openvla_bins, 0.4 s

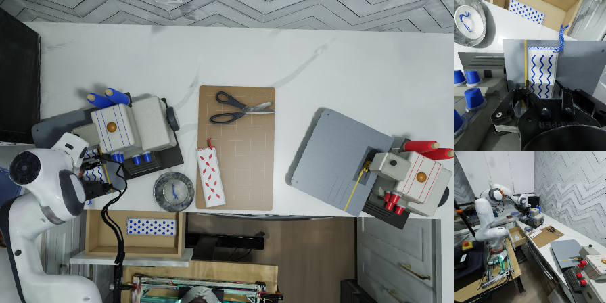R -424 44 1044, -1 3 100, -96 28 -2, 65. Camera 1147, 0 -3 -100

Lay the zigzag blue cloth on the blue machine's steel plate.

128 128 129 128 128 128 74
